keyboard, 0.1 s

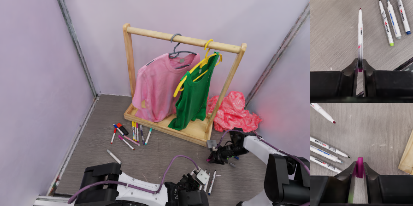R 303 801 342, -72 69 4, 4 -2 100, 13. L 150 785 219, 42 63 65, 71 21 -67, 9. Camera 864, 1 73 69, 100 -1 0

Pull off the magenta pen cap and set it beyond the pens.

R> d11 f2 e4 x13 L> d10 f2 s1 k1 q2 l2 x9
